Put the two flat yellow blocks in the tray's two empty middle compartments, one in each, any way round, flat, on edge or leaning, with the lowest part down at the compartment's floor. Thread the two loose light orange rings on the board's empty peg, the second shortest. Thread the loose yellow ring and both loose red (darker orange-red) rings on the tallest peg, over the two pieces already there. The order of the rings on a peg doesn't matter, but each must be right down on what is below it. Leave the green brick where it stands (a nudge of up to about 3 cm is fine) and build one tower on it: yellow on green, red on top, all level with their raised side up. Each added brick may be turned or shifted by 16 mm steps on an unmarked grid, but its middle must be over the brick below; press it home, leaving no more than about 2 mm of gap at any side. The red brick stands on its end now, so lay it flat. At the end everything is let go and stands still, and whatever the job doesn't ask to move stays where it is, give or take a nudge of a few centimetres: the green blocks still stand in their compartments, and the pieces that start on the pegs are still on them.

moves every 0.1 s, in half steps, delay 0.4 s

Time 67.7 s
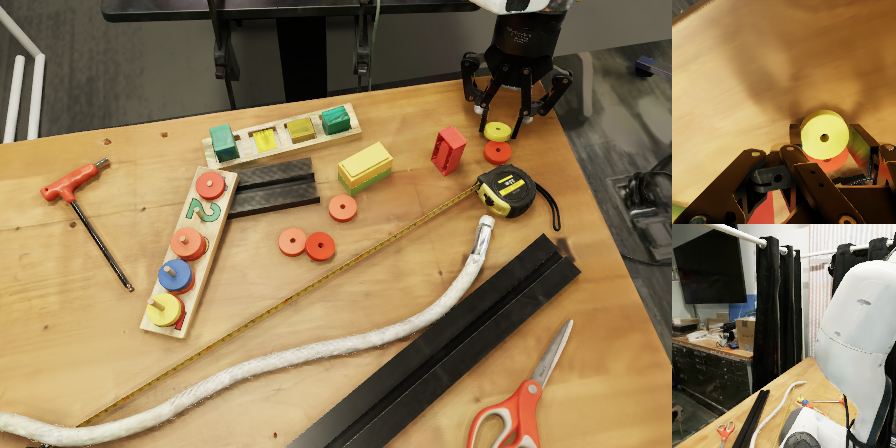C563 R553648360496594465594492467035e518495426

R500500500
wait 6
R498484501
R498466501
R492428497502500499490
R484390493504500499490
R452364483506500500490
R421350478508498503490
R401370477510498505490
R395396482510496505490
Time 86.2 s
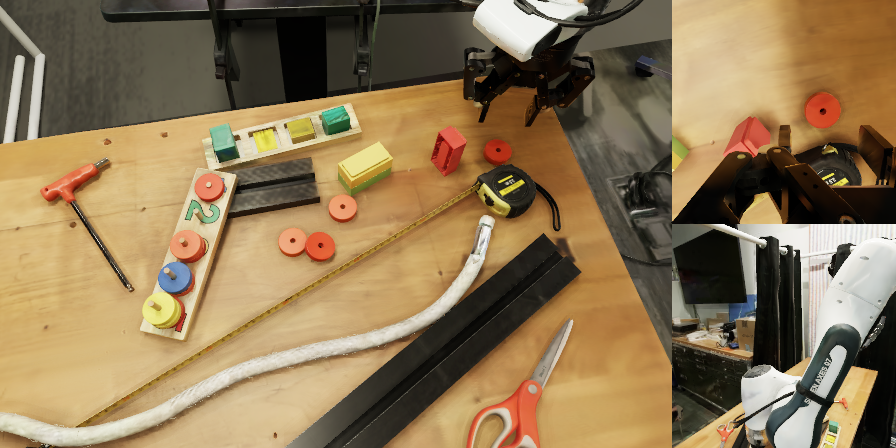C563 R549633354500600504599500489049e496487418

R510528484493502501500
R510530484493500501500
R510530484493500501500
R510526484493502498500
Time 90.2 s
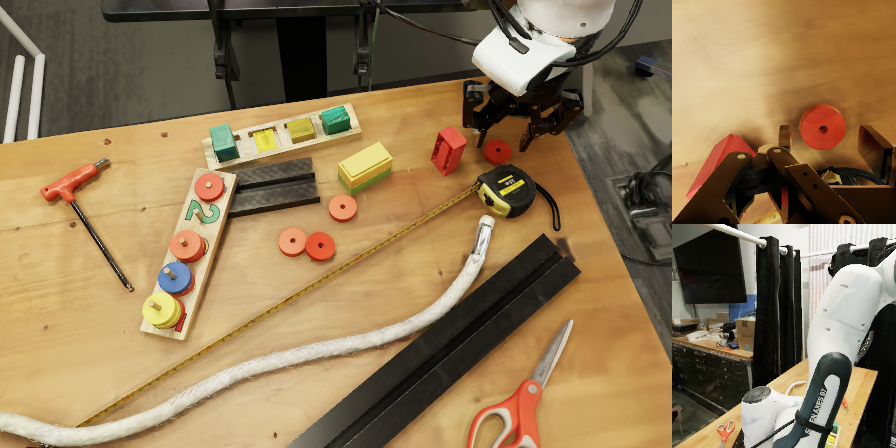C563 R551645353500600501599500489049e501495412

R507516496
R506514495
R506514495
R506514495
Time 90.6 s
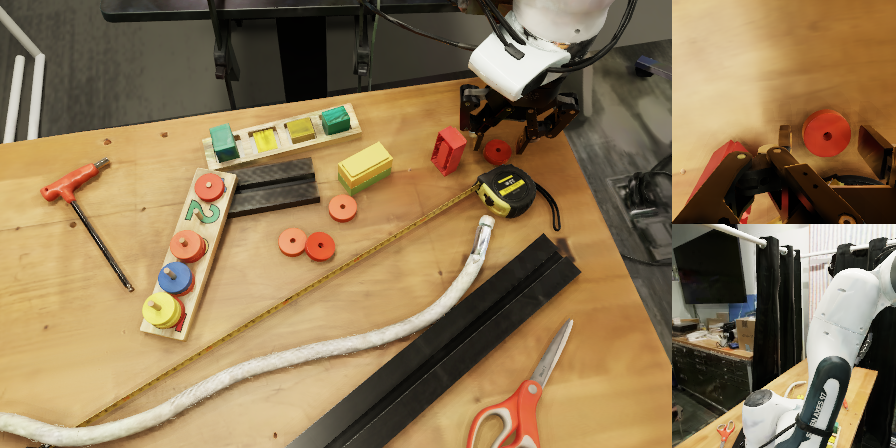C563 R551648354500600501599500489049e502496411

R506512495
R506510495
R505506496500500500460
R503502497498500501460
R502498499498500501460
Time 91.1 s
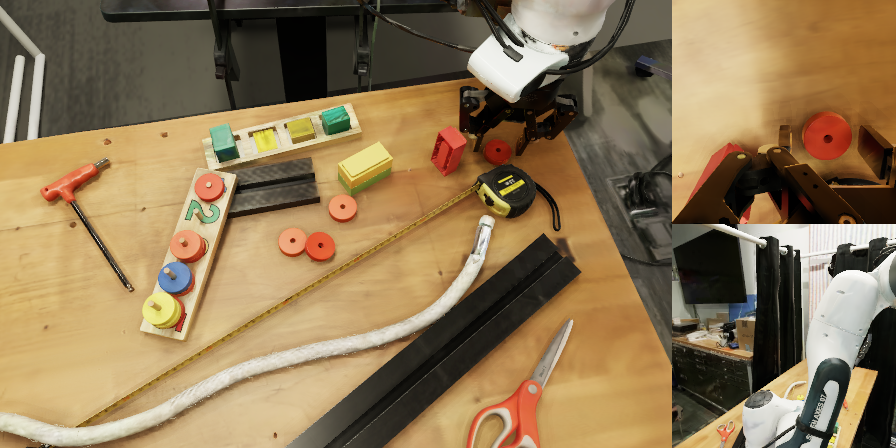C563 R551649354500600501599500489049e502497411

R500498500500500500462
R498498501500500500464
R497498500500500500464
R498498501500500500464
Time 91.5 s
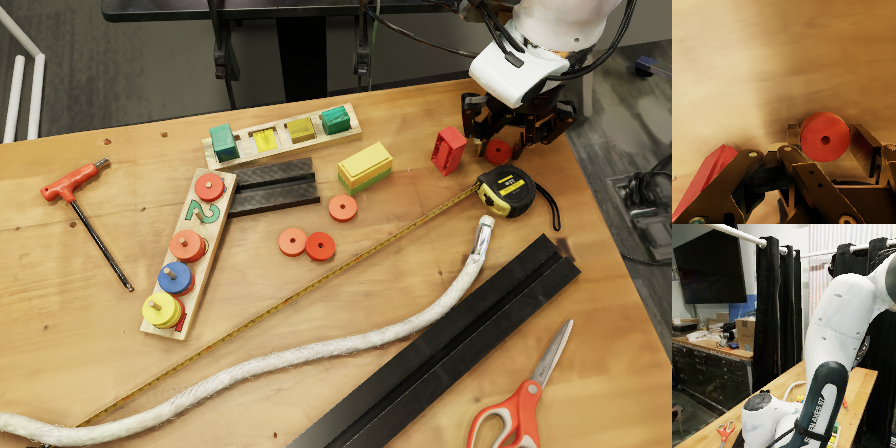C563 R552650353500600500599500489037e502498410

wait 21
R498482501
R500466500
R498440501
R498422504
R494410508
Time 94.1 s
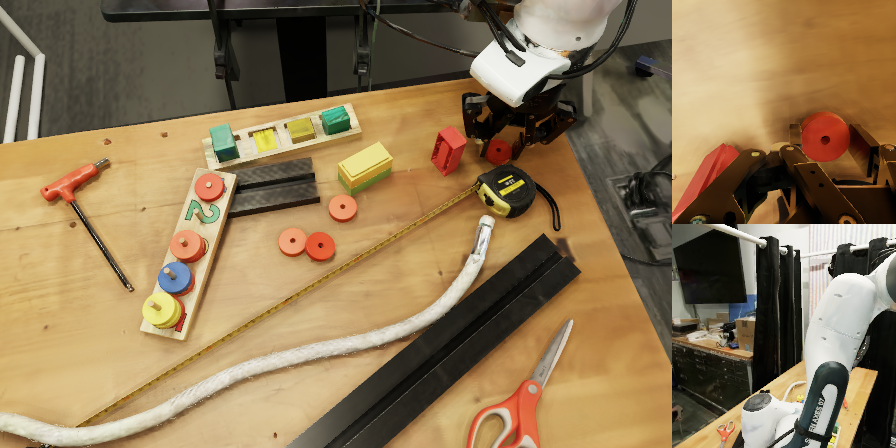C563 R552649353500600500599500489035e503497411

R491404511507500502490
R480398507507500502490
R469394500506500500490
R446412489
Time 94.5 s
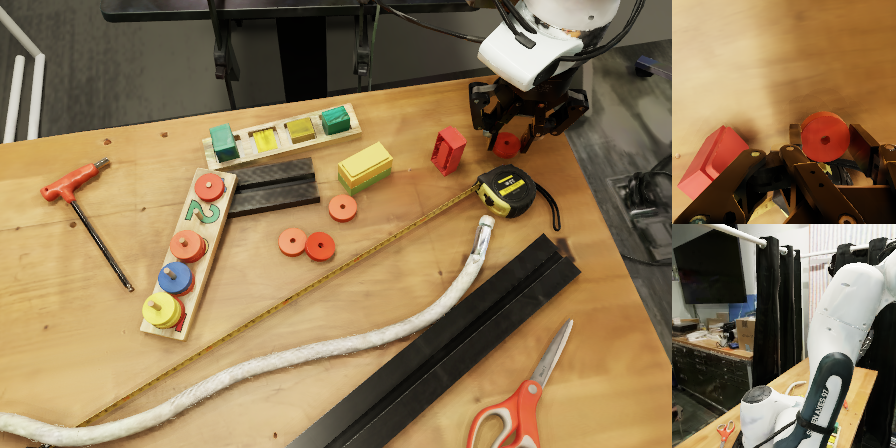C563 R553642352501600497599499489035e501493414

R428428480
R418446475506498500490
R439466484507496499490
R439478481506496498490
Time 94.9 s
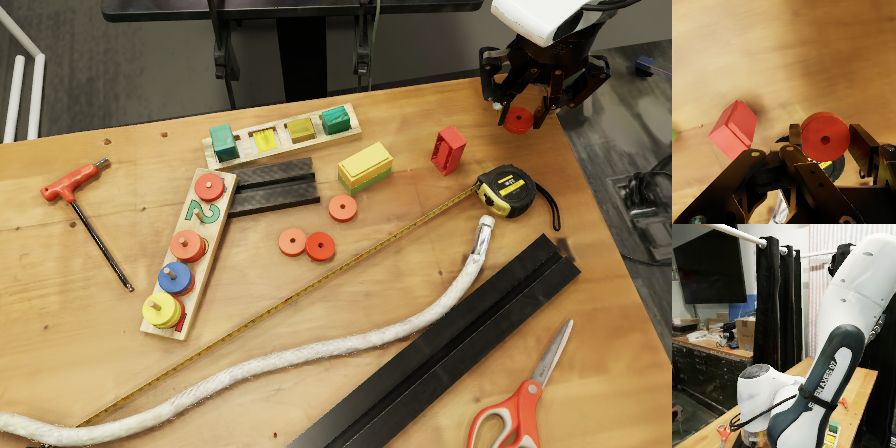C563 R551626350500600496599499488035e496485421

R436484478506496498490
R424484470506496498490
R440486475506498498490
R434488472
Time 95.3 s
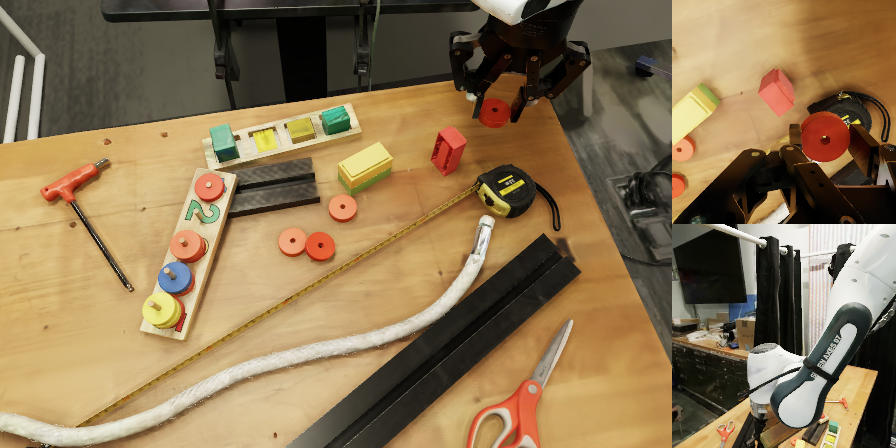C563 R540619345500600496599499487035e490481425

R432492469
R422492464504496499490
R438494471
R437496467
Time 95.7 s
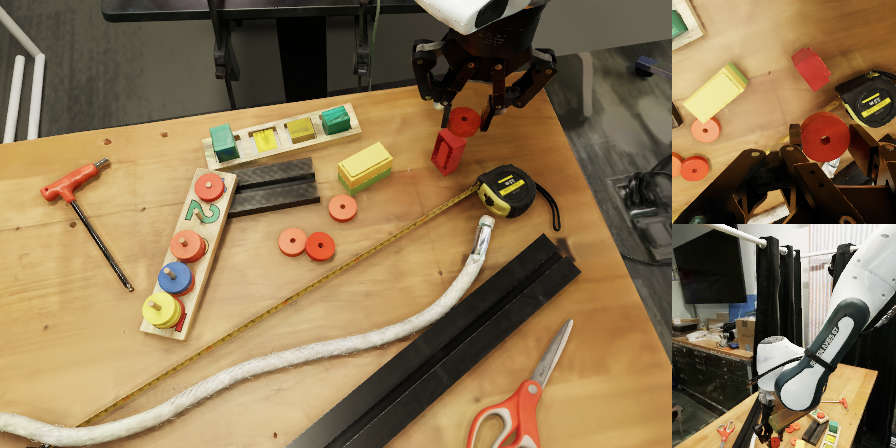C563 R530617340501600495599499487035e487480425

R436496462
R426498453503498497490
R441498458
R438504455
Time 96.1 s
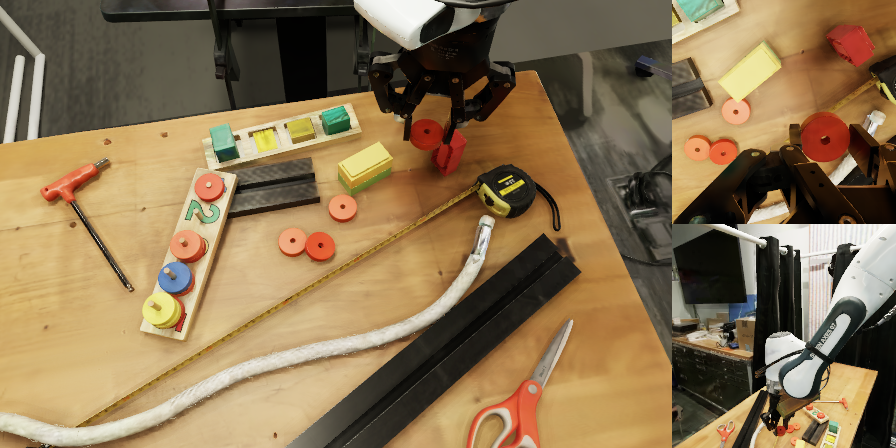C563 R519617336500600495599499488035e484480425

R437508454503496495490
R429512448503496495490
R444514453505496496490
R442520450505496496490
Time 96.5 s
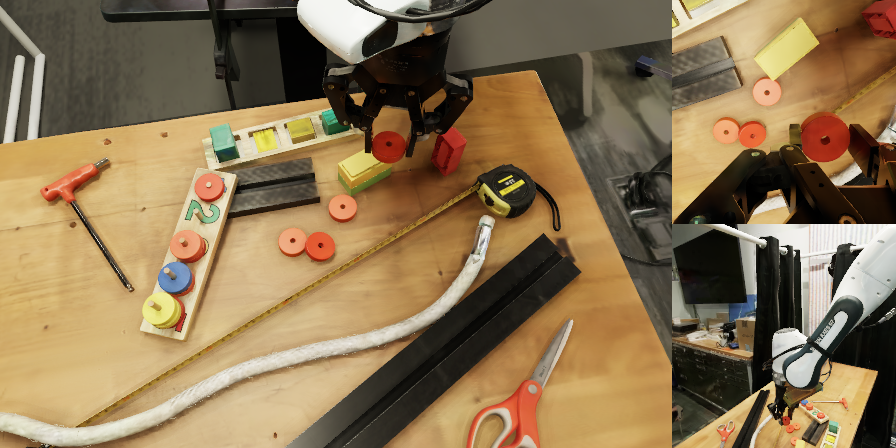C563 R509616331500600494599499487035e481480424

R440522446503496495490
R431524441503496495490
R443522449503498495490
R440524446503498495490
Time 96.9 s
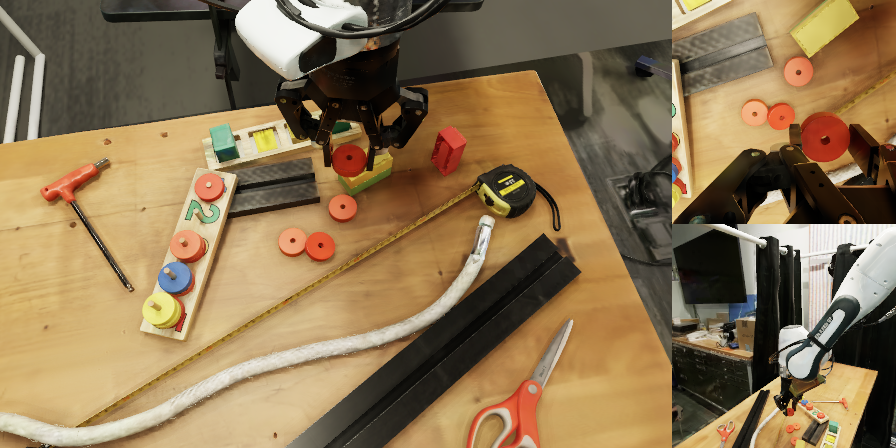C563 R498616326500600493599499488035e478481422

R439526444503496495490
R430528439503496495490
R443526449503496495490
R440528448503496495490
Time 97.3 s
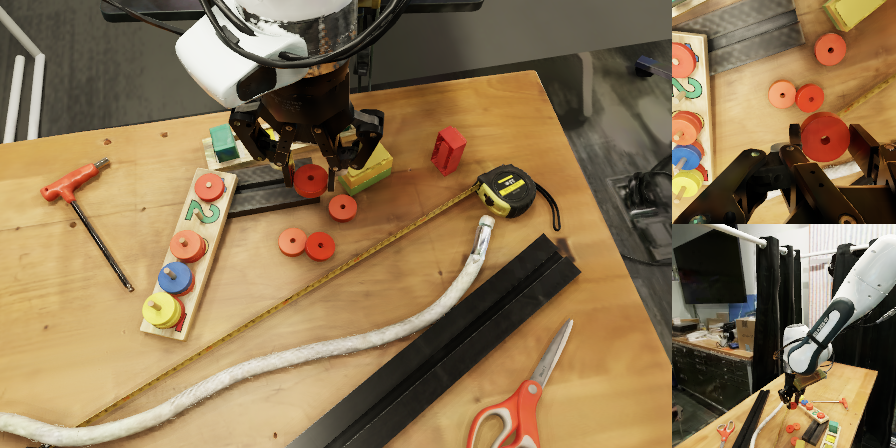C563 R489617321501600493599499487035e475483420

R438530445503496495490
R428532440503496495490
R442528450505498496490
R439532450505498496490
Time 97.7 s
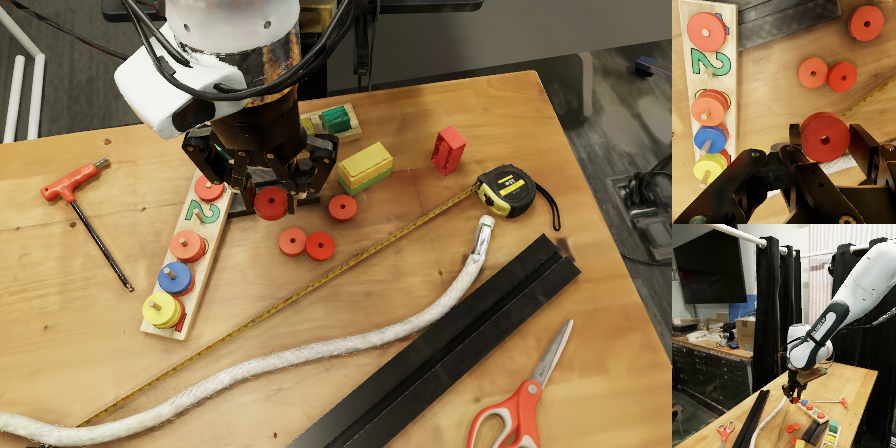C563 R478619315501600492599498488035e472486416

R437534448503496495490
R429536442503496495490
R441534453505496493490
R444536453505496493490
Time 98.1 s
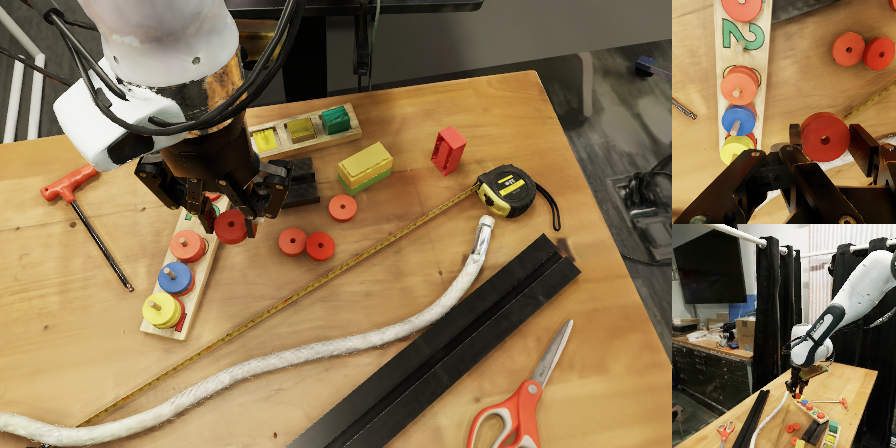C563 R469621310501600490599498487035e469489412

R452538456505496493490
R456536458505496493490
R460536463505496493490
R466532466503496495490
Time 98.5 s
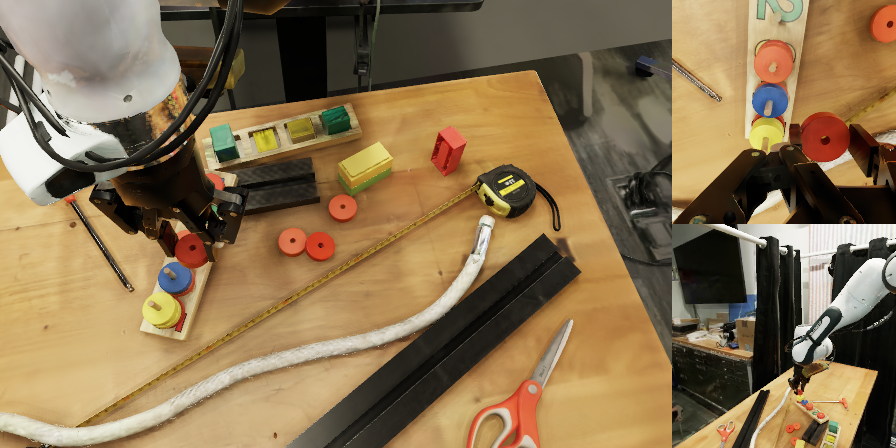C563 R458623304501599490599498488035e465493408

R474528472503496495490
R481528477503496495490
R485528479506496495490
R484530482506498495490
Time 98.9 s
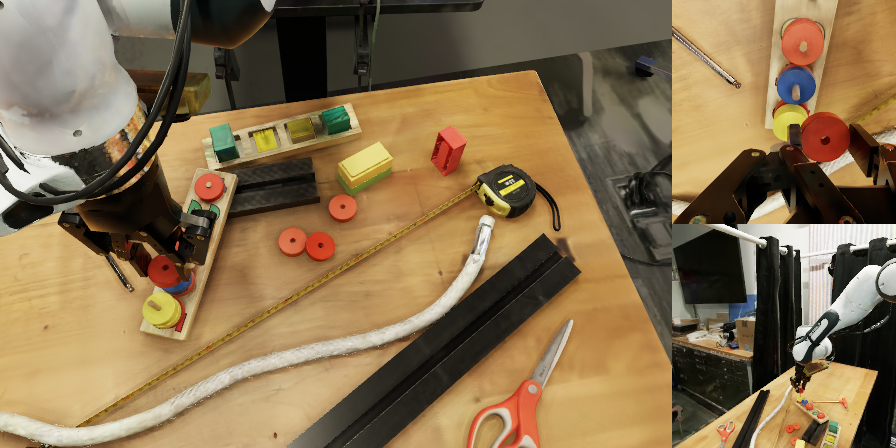C563 R452626300501599489599497488035e462497405

R484530482505498493490
R483532483503498495490
R484528485503496495490
R490524485503496495490
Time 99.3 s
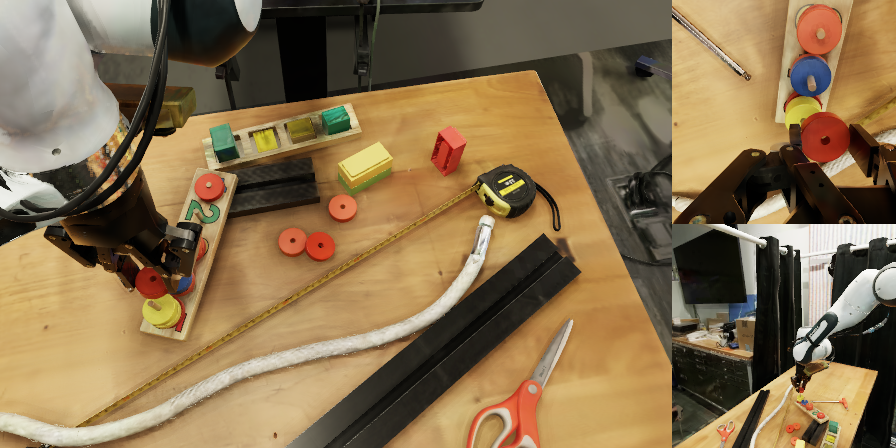C563 R450627298501599489599497488035e461499404

R494520487503496495490
R495518488503496495490
R497518490503496495490
R498518491503496495490
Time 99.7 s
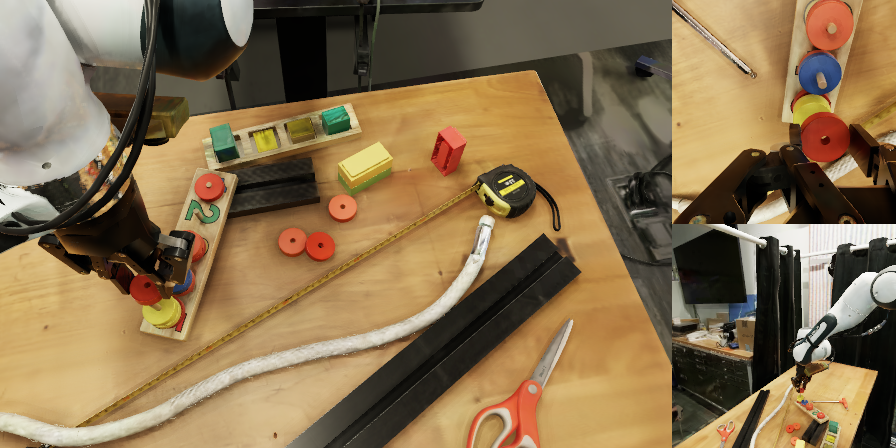C563 R448629297502599489599497488035e460501402

R496516493505498496490
R498512494
R499506496
hold
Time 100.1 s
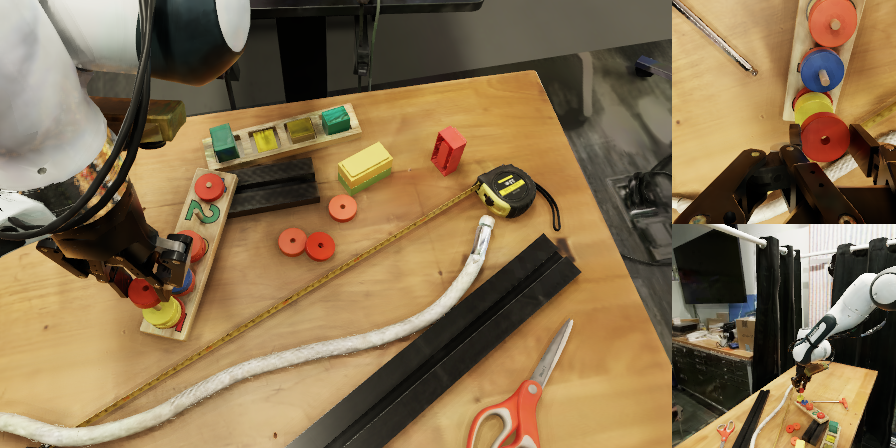C563 R448630296503599490599496489035e460502402

hold
R501496502
R501498504
R501498504
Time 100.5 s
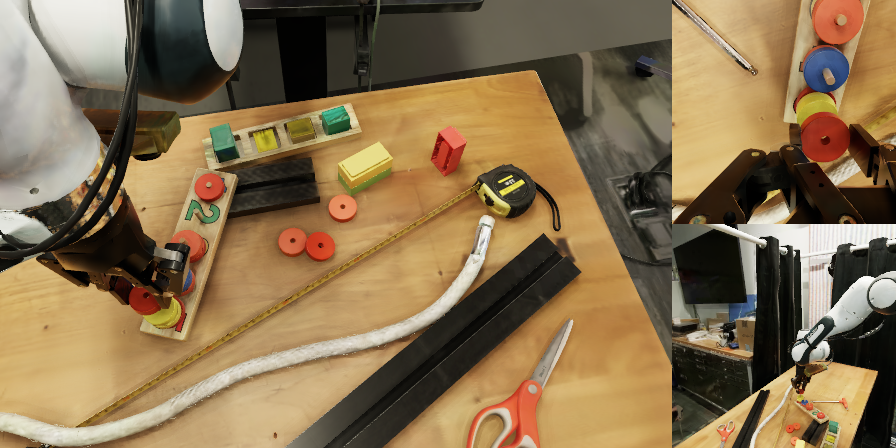C563 R447632295504600491599495489035e459504400

R501498504
R501498504
R501498504
R501498504
R501498504
R501498504
R501498504
R501498504
R501498504
R501498504
hold
R501496502
R500496500
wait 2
R499504498
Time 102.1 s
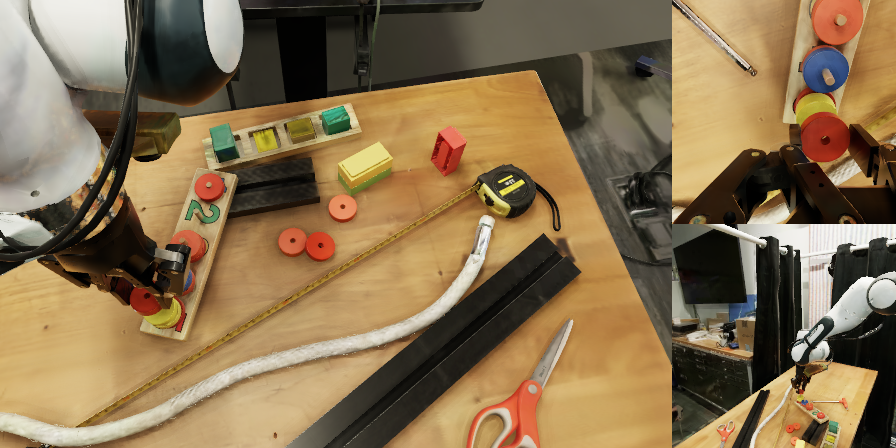C563 R448632295504600492599495489035e459504400

R499508498
R499510496
R499510496
R499512493
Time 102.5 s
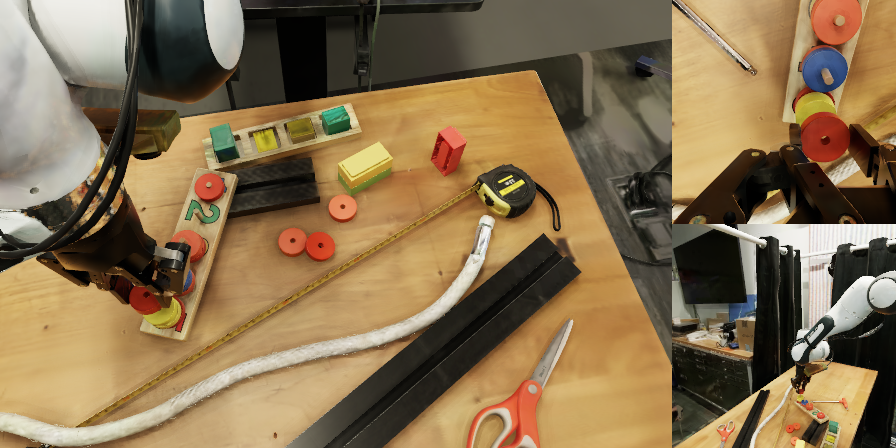C563 R447632296504600492599495489035e459504400

R501512492
R499514490
R499514490
R499516490
R499516490
R500516487
R500516487
R500516487
R500516487
R500516487
R500514487
R498510486
R498506486
R498506486
R498506488
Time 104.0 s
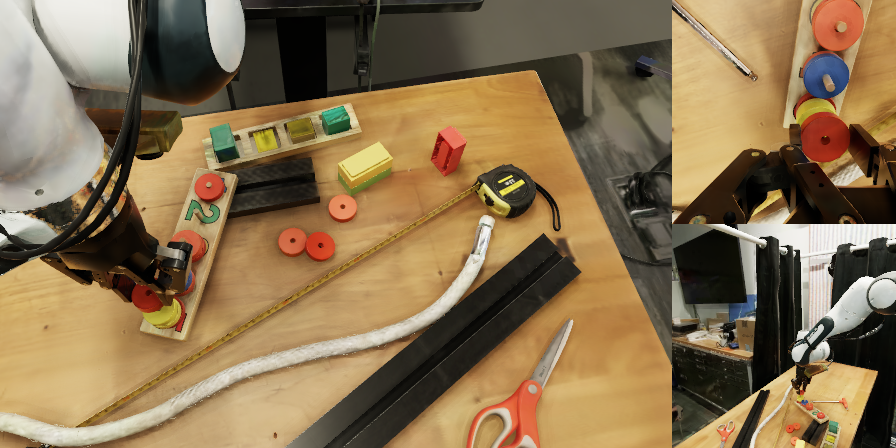C563 R448633296504600492599495489035e459504400

R499506493
R500506497
hold
R500494500
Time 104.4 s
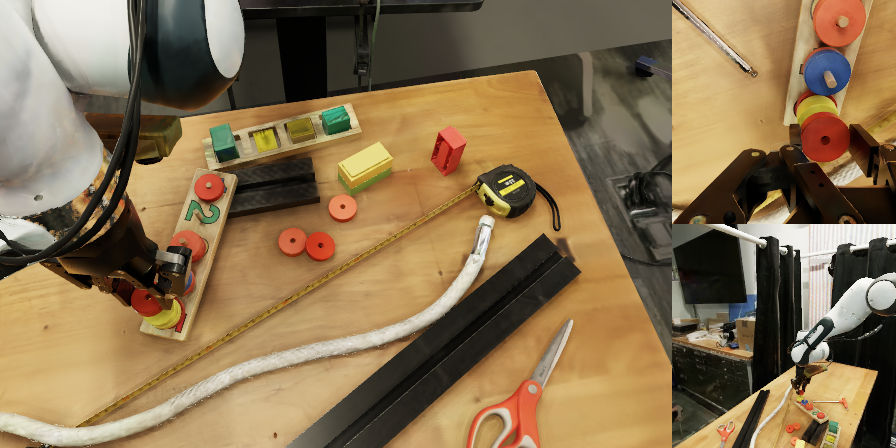C563 R447633295504600492599495489035e459505400

R500490500
R500490500
R501492502
R500494503
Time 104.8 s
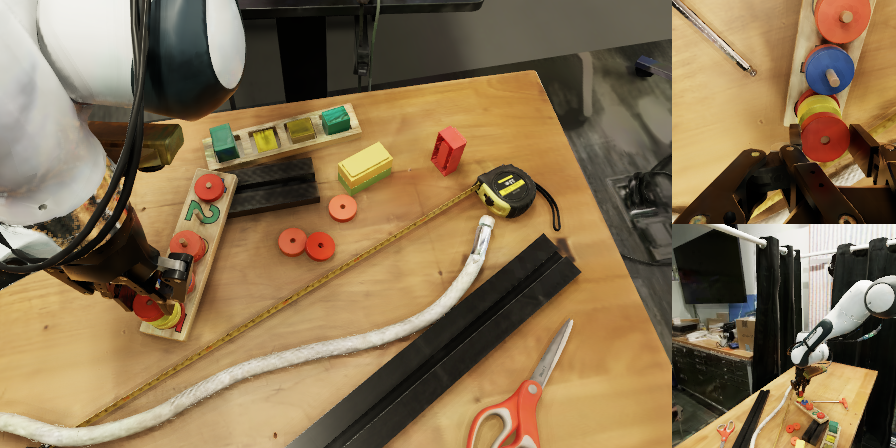C563 R447635295504600492599495489035e459507399

R501494504
R501494504
R501494504
R501496504
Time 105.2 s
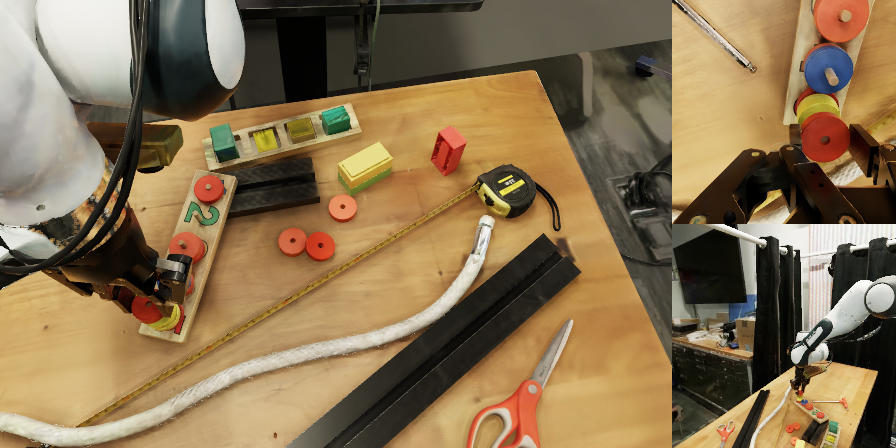C563 R447635294504600491599495489035e459507399

R500496506
R501498507
R501500507
R501500507
R500504506506500498490
R500508503512498495490
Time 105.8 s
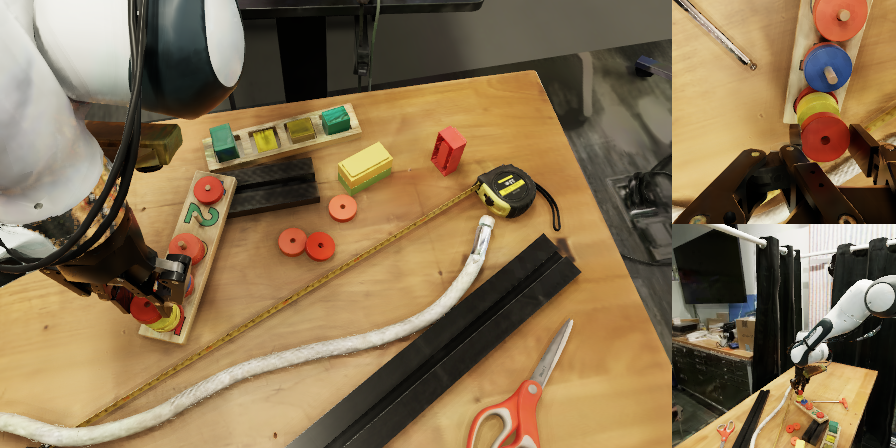C563 R447634294504600491599495489035e459506399

R500514503522498495490
R499518498530498492490
R498526488530498492490
R497534481529498494490
R496538480522498495490
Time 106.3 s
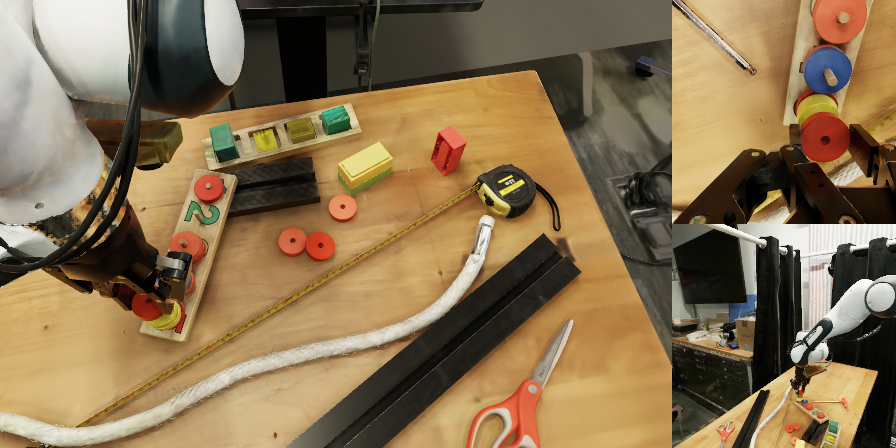C563 R448634295504600494599495489035e459507399

R496536480514500498490
R496530480507500499490
R496524483
R495516485
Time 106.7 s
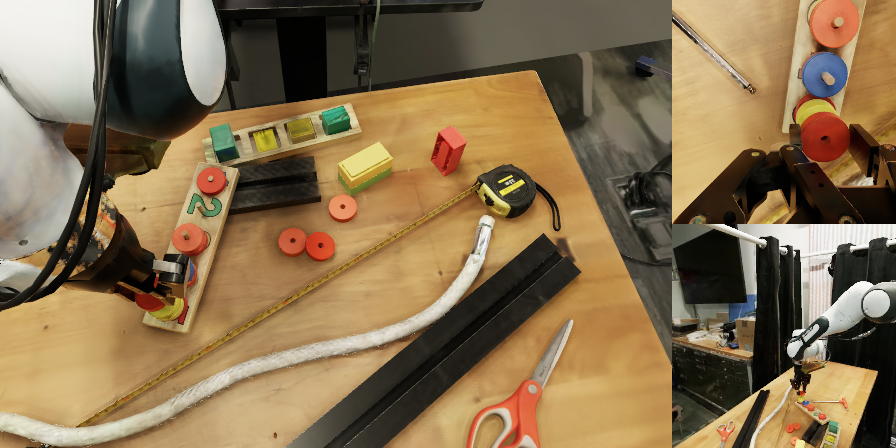C563 R448634297508599509599493489035e459511396

R494514487
R494512490
R494514490
R494512490
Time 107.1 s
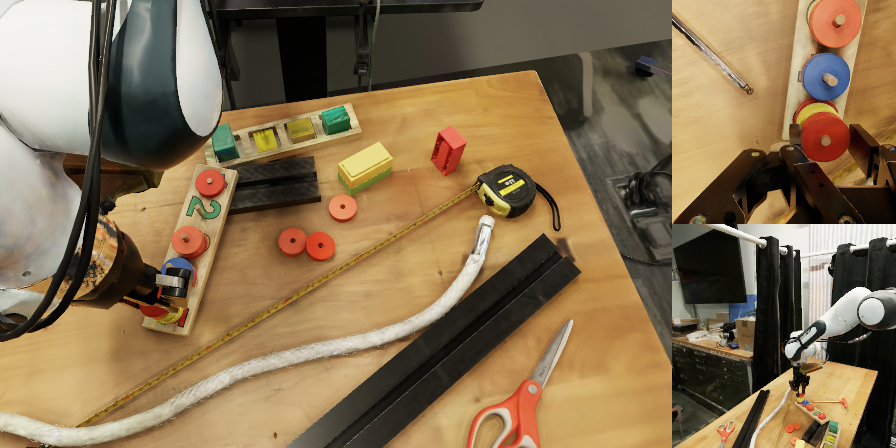C563 R448637296508599511599493489035e458515394

R495508488
R497502490
R496500493
hold
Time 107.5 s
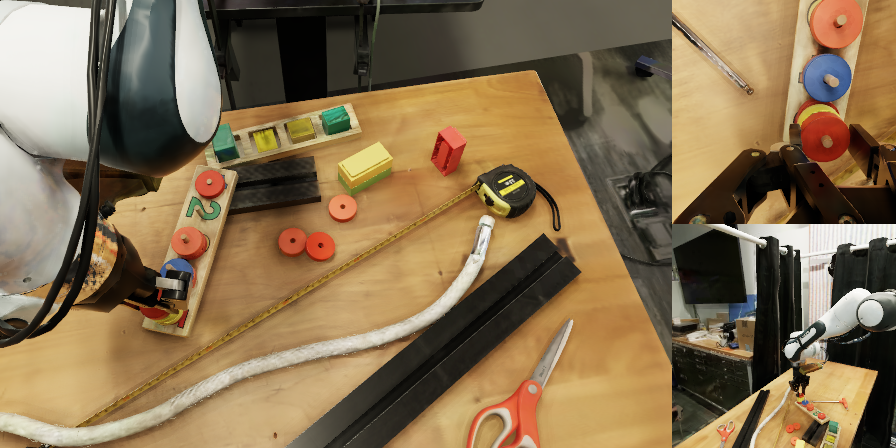C563 R448638296508599512599493489035e458517394

hold
hold
hold
hold
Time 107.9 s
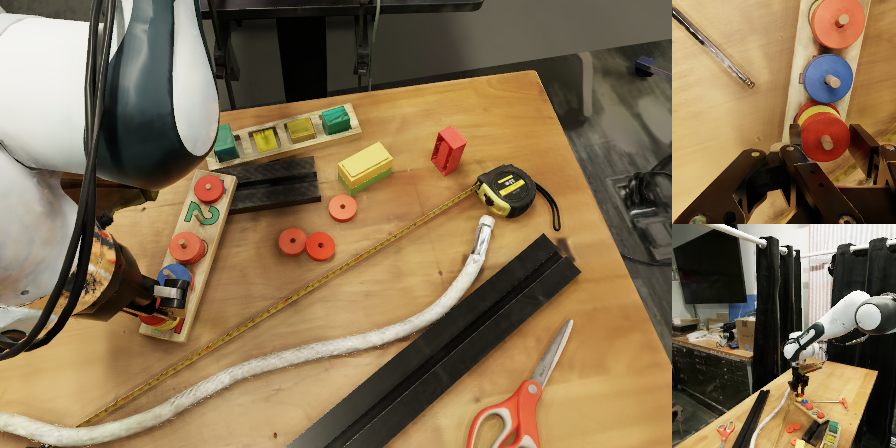C563 R448638294508599512599493489035e458519393

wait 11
R500500503500500500514
R500500503500500500514
R500500503500500500514
R501500502500500500509
hold
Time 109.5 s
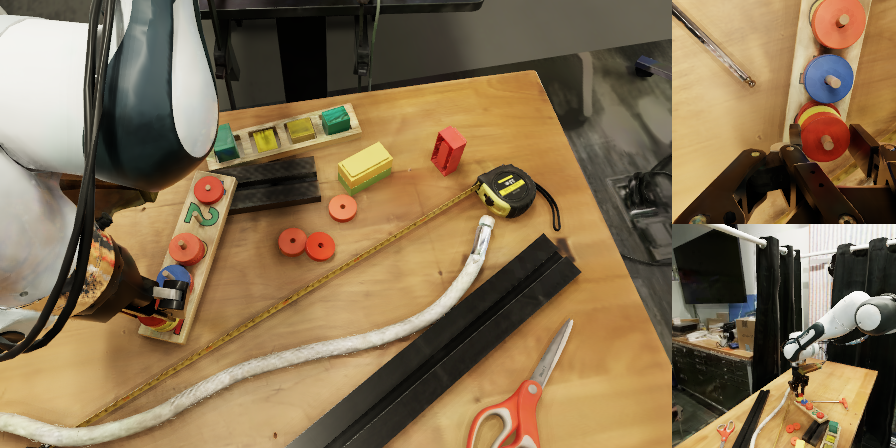C563 R447638294508599512599493489035e458519393

R500496497
R500496497
R500496497
R500496497
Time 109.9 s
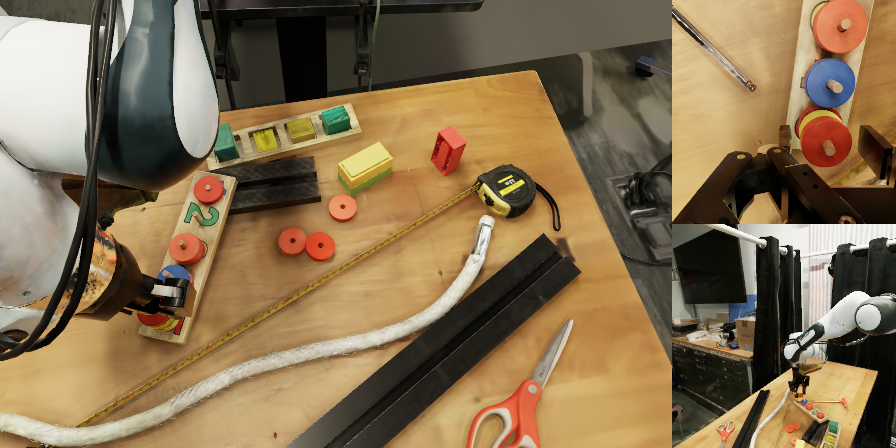C563 R447639295508599513599493489049e458519393

R500496497
R500496497
R500496497
R500482497
R500468497
R507436502498494504500
R515408508498488510500
R542412527496484514500
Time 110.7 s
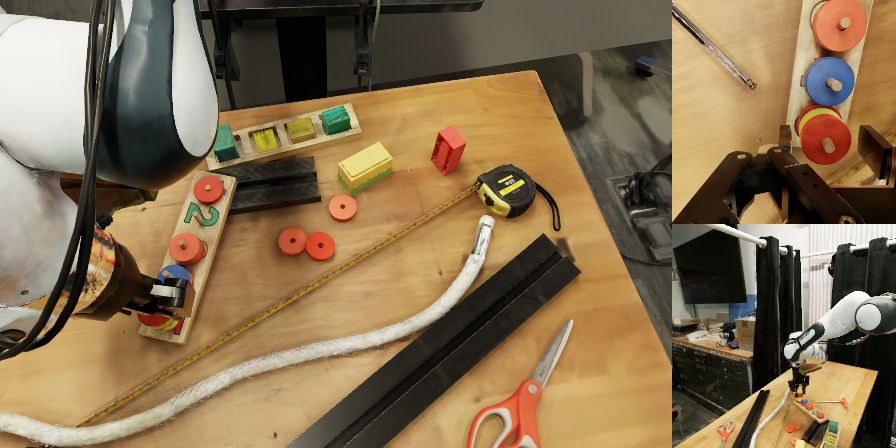C563 R447638295508599513599493489049e458518393

R566424546497482515500
R578444560497482515500
R583472566496484517500
R580494569496484517500
